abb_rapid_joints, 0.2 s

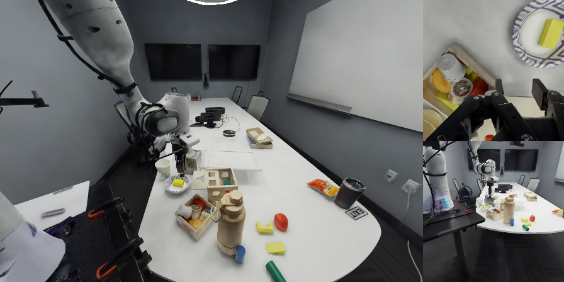R joints -4 17 8 -142 -1 159 43, 463 37 188, -3 3 -100, 64 77 1, 42. Camera 221 -412 597, 62 64 -45, 72 -70 -1
MoveAbsJ [-4.3,17.2,7.5,-142.5,-1.0,158.8,42.5], vmax, fine, tool0;
g_MoveTo 41.8;

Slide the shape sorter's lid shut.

MoveAbsJ [-1.2,22.8,4.7,-140.9,-4.3,163.6,46.6], vmax, fine, tool0;
g_MoveTo 42.0;
